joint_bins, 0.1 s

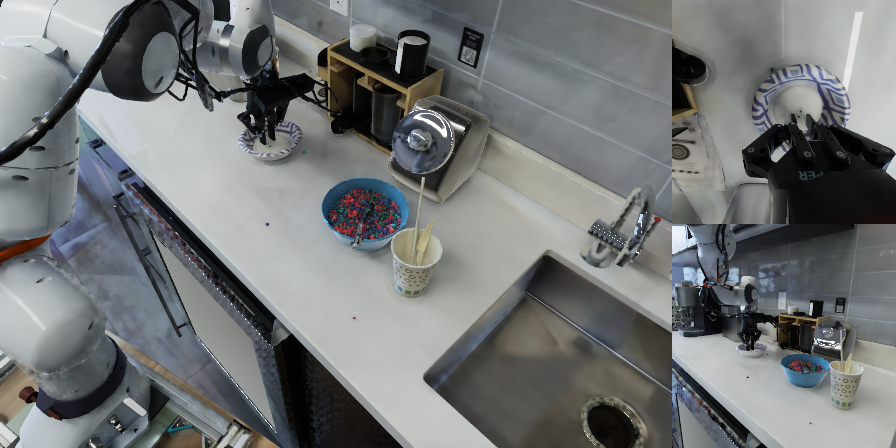R joints -4 27 16 -104 -10 130 -56, 634 119 26, -1 0 -100, -95 31 1, 24. Camera -76 -512 741, 57 35 -74, 52 -85 0

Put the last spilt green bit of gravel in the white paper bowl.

126 125 129 130 129 122 124 88
